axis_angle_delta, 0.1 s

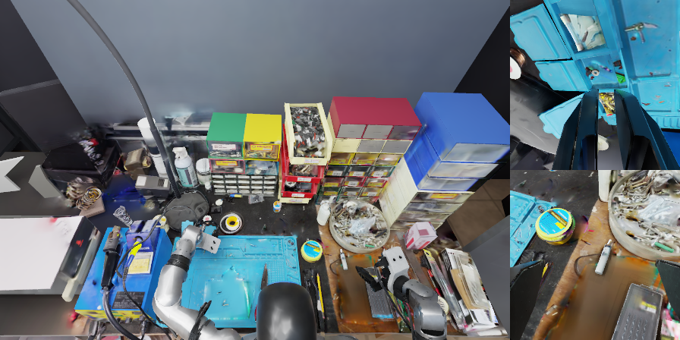R 228 -273 163, 73 35 -58, 38 -92 -7, 82. L 355 283 39, 32 15 -94, -91 32 -26, 11. Camera -74 66 935, 65 0 -76, 1 -100 0

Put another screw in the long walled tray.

right position: 0.0 0.0 0.0
left position: -4.8 -3.4 1.3; rotation: -0.49 0.36 0.79 12.9; gripper: 1.0
